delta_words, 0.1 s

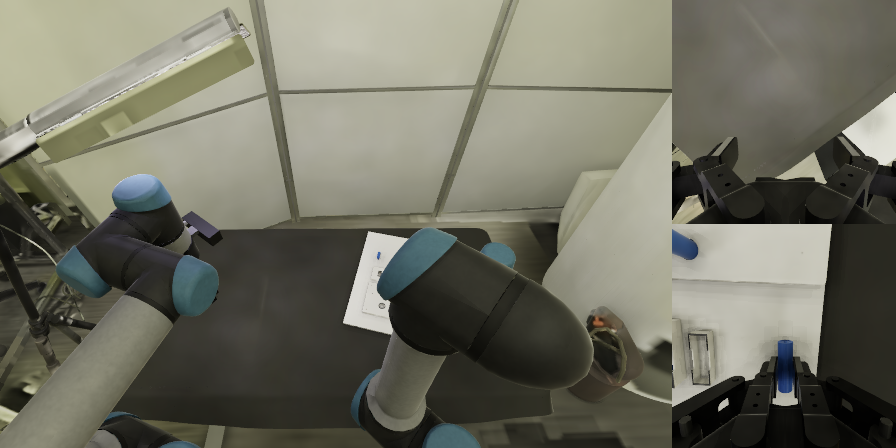R 361 930 504, 0 100 0, 98 0 -22, 13. L -317 650 429, 2 100 2, 78 0 -62, 85. Camera 970, -2 72 69, 100 2 0

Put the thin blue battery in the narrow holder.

R left 14 up 3 away 6 tipaway 0 close 13
